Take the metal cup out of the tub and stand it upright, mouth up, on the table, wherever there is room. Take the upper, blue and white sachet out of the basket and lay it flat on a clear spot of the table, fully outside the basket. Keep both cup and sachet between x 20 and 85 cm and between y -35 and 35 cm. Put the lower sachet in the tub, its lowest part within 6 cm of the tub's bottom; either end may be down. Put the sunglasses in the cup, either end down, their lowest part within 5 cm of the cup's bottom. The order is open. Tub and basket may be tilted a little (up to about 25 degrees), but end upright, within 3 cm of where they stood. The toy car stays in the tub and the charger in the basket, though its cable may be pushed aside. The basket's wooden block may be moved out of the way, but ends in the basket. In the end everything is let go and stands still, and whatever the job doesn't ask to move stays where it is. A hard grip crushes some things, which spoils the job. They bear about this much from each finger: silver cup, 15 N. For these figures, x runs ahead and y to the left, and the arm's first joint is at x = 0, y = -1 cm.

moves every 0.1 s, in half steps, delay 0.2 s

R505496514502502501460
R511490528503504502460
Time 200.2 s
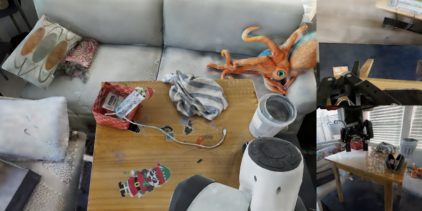C557 R559671261519595477402519496087e486594174

R523478560506508505463
R534468588512512507473
R546458616514516511483
R554454635516520512492
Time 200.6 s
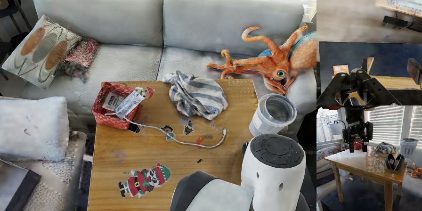C557 R560670264519596479402519497060e487593176

R561454645515522514500
R564456652515522514500
R565460653515522514500
R566462656515522514500
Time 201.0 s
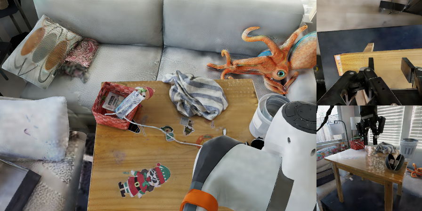C557 R566664281513598486401514507047e493587189

R566466656513520512500
R567470657512518511500
R567474657510516507500
R567478657506512505500
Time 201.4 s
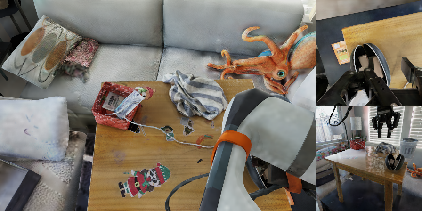C557 R574660301505600493402506517047e502584207

R567484657504510505500
R567488657502510504500
R564492645501508506500
R560494634499508504500
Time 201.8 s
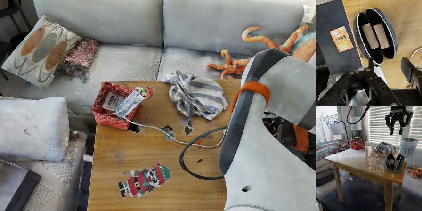C557 R582657322503600499402503522047e509586225

R549494609499506504500
R543492587499506504500
R529490554498504503500
R520486530
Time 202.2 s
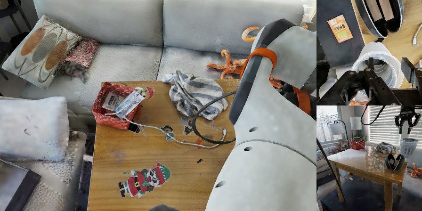C557 R589658340501600500403501524047e516593243

R512486514
R507486508
R505488504
R503490502
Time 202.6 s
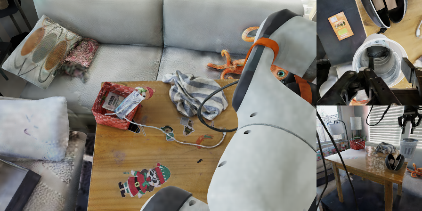C557 R592658345501600500403501525047e519596249

R504492501
R503496502
hold
hold
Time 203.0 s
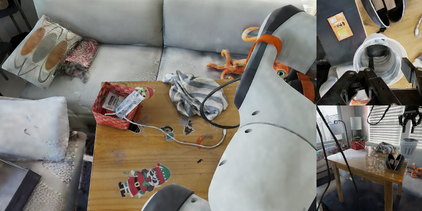C557 R592657345500600499403500526047e520597250

hold
hold
hold
hold
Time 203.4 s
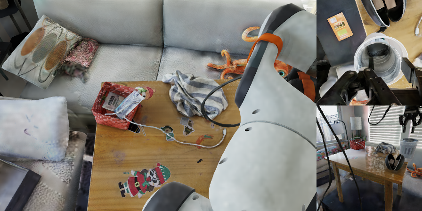C557 R592657346500600499403500526047e520598251

R504510505502502504512
R510518513502502507512
R522536527503500510509
R533552537503500512500
R529564534503498510500
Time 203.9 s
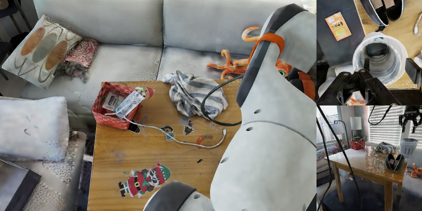C557 R592658346498600500404498527059e521599252

R523568530502496507500
R513562520500494503500
R507552518503494500500
R504530515504494498500
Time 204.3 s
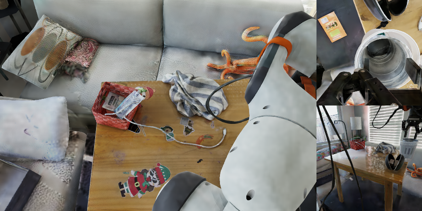C557 R596667349492600500405492529059e525603256

R502516511507494498500
R501506508507496498500
R500504507507496498500
R499504504504496498500
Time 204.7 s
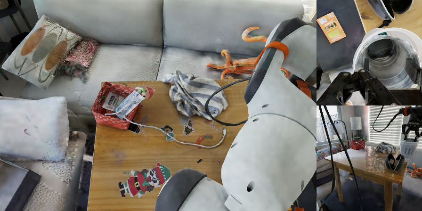C557 R596672351492600499404492528059e526605258

R499504504504496498500
R499504502
R498504499
R498500496
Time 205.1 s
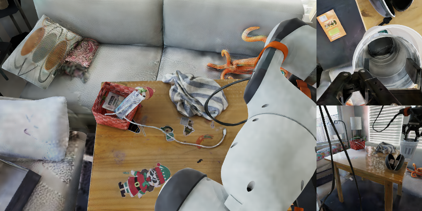C557 R596672352492600501404492527059e526605258

R498498493
R498496493
R499496494
R500498497
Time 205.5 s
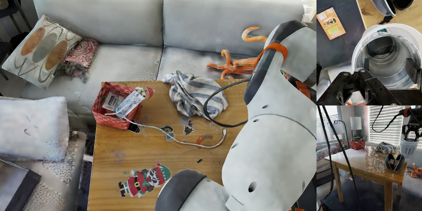C557 R596673352492600502404492526059e526605258

hold
hold
hold
hold
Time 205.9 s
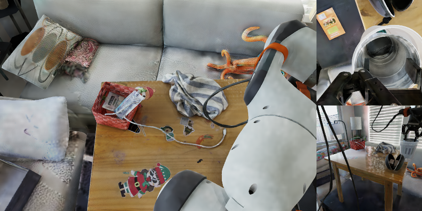C557 R596672352492600502404492526059e525604257

hold
R502506501
R502510501
R502516501
R502518501
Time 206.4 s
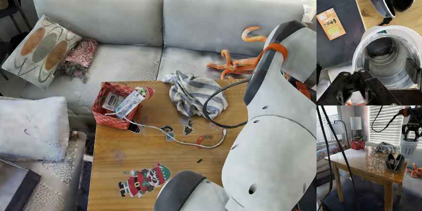C557 R596672351492600501404492526059e525604257

R502520501
R502522501
R500520500
R498518499
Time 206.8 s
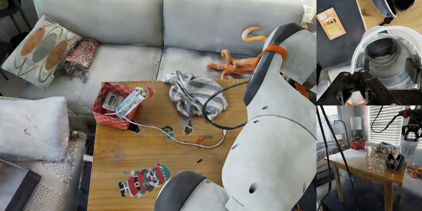C557 R596674352493600502404493526059e525604257

R498516499
R498516499
R498516499
R498516499
R498516499
R498514499
R498514499
R498512499
R498512499
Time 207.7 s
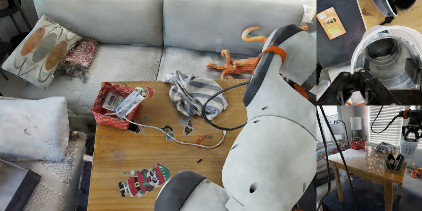C557 R596674352493600502404493526059e525604257

R498512499
R498512499
R498512499
R498512499
R498512499
R498512499
R498512499
R498496499
R498478499
R498456499
R498434499
R498394499498500499500
R501362498498500496500
R501336498498502493500
R501324498496502492500
R488326493494504491500
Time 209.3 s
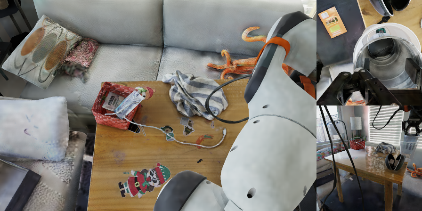C557 R596664352494600502403494525059e526604257

R478336489496504489500
R454380478496504492500
R454428481496504495500
R426452462495504496500
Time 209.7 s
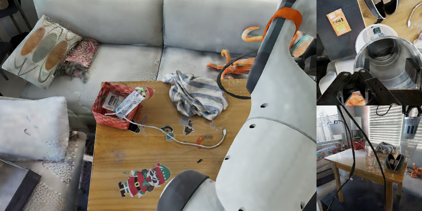C557 R594639349498600501403498525059e526604257

R395476440
R367490421
R352508407
R346524398
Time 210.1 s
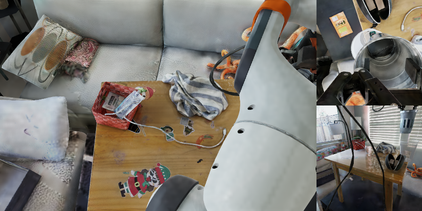C557 R586633346501600499403501525059e521599252

R351552392
R357576391
R364590394
R372586400
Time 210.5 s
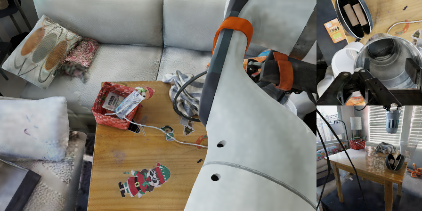C557 R566635336501600499403501525059e509588233

R376580405
R381572409504504501500
R397576418507504500500
R411580429507506500500
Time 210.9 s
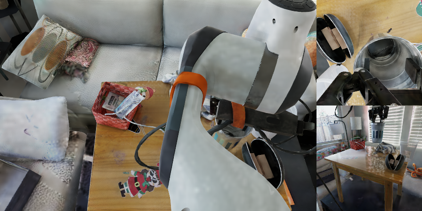C557 R547650323500600497403501524059e502584214

R439588447507506500500
R460590463506506499500
R480576480506506499500
R492560491504506501500
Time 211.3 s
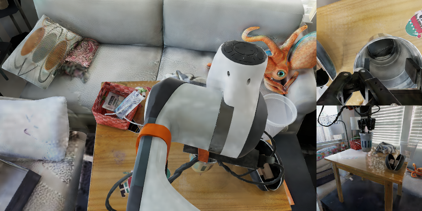C557 R533664314500600498403500523059e498584201

R500526500504506501500
R502500504504506501500
R504482508504508501500
R506476509504508501500
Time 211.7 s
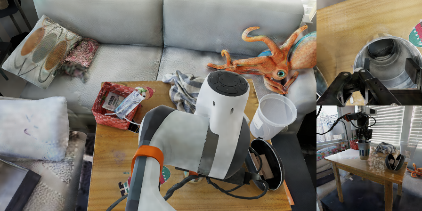C557 R531677311500600498403501523059e497585199

R506474509504508501500
R506474509504506501500
R506476509504506501500
R506482509
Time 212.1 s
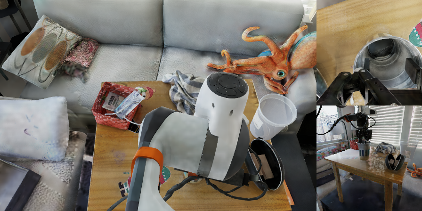C557 R531677311500600498403501524059e497585199

R504488508
R502496504
hold
hold
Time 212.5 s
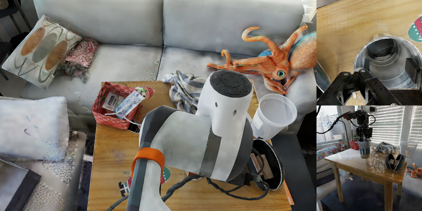C557 R532674312500600501404500527059e497585198

hold
hold
hold
hold
hold
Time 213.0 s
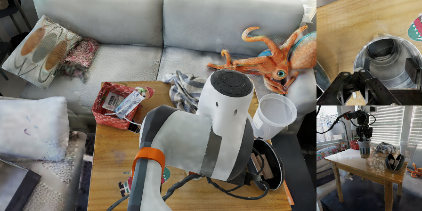C557 R532674312500600501404500527059e497585198

hold
hold
hold
hold
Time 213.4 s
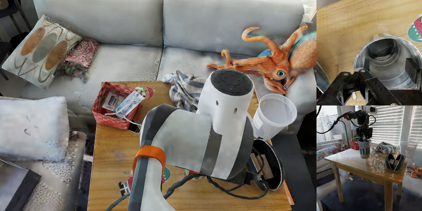C557 R532674312500600500404500527059e497585199

hold
R498506499
R498514499
R498522499
R498528499
R500532500
R499534502
R499528502
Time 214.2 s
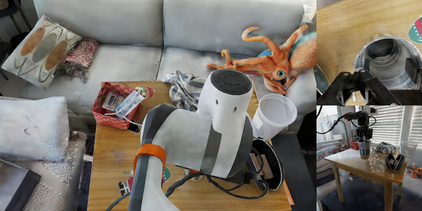C557 R532676312500600498404500527059e498585200

R500522503
R500516503
R500512503506500499500
R500510503506500499500
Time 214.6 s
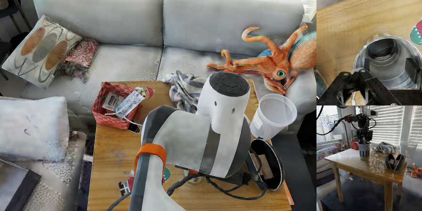C557 R532678311499600497404500526059e498585201

R500510503506500499500
R500510503
R500506500
hold
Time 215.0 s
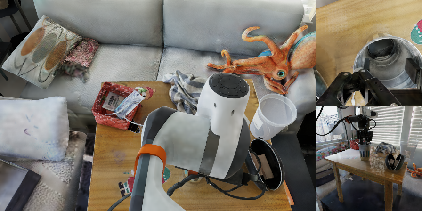C557 R532679312500600498404500526059e498584201

hold
R498498496
R498498496
R498498496
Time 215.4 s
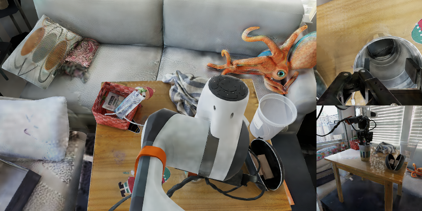C557 R532680312500600499404500527059e498585201

hold
hold
hold
hold
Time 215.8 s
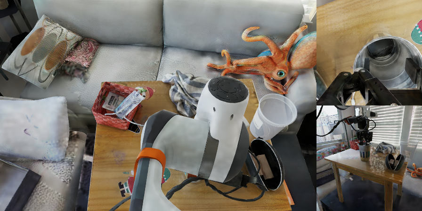C557 R532680312500600499404500526059e498585200

R500500500500500500487
R500500500500500500487
R500500500500500500489
hold
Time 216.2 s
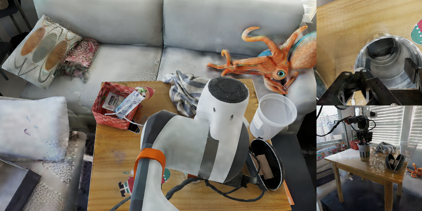C557 R532680312500600500404500526051e498585200

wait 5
R500484500
R500466500
R499430502
R499398502
R479380522499502494532
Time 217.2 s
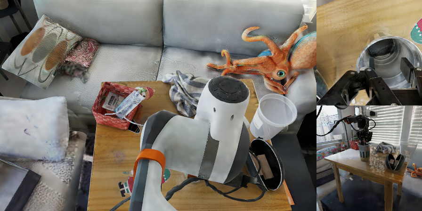C557 R532678312500600501404500527045e497585199

R459376545500504487532
R431410576501510478529
R414444598500512470520
R411476613498514466511
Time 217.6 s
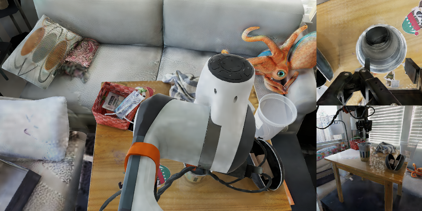C557 R529662315503600504404502528062e496585197

R412492624499516464500
R415500634500516463500
R418500641502516464500
R417504645503516465500
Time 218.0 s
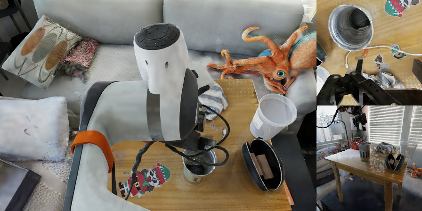C557 R515656328519598507407516534078e494584204

R415506644503516465500
R415514641502516471500
R412520639501514476500
R416526632499512482500
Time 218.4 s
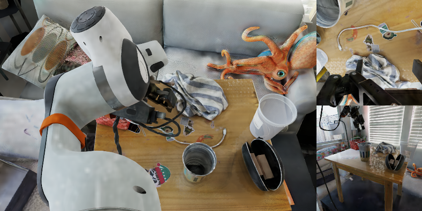C557 R501657346537593510414530541078e494585221

R423532627498512486500
R438530606497510488500
R453526587497510490500
R471516558495508494500
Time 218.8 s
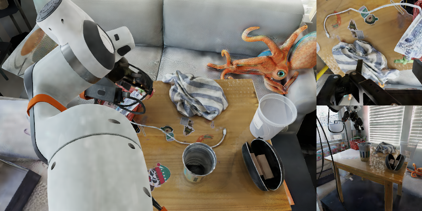C557 R489660362545589510418537545078e493589240

R485508536496506495500
R493500522495506496500
R498498513496504495500
R498500509496504495500
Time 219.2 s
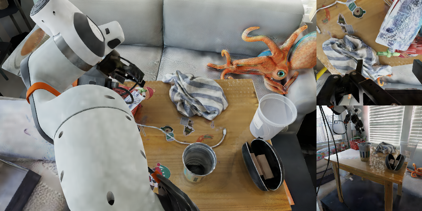C557 R484663370547588509420538546078e492594250

R497502508496504495500
R496504509
R497504508
R500502507
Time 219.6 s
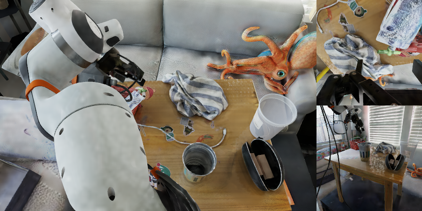C557 R484662370548587508421540547078e491595252

hold
hold
R500496497
R501498496
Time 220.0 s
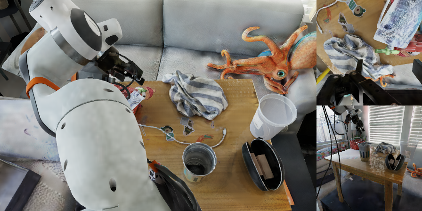C557 R484663372549587506422541547078e491596254

R501500496
R501500496
R501500496
R501500496
R501500496
R501500496
R506514502496508495494
R510530507492520487494
R516552519487534478495
R517574538484546471500
